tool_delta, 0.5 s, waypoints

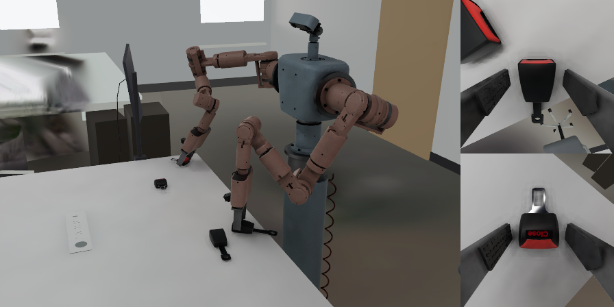R -215 830 2184, -46 87 20, 41 0 91, 77. L 32 812 1545, -5 100 2, 21 -1 98, 76. Camera 850, 0 34 94, 100 0 0

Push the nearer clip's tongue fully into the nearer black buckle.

R499501501500499501499 L485500515500497501501
